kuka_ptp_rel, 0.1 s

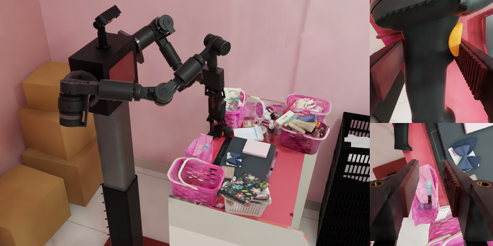R joints -1 91 65 -50 50 108 -12, 450 91 314, 6 18 -98, 95 -31 0, 27. L joints 50 92 -70 -91 -25 116 -119, 413 265 29, 2 2 -100, 90 -43 0, 53. Camera 869 -1471 1321, -29 77 -56, 94 35 0

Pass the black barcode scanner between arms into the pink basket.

R: GRIP(32.2)
L: GRIP(43.0)
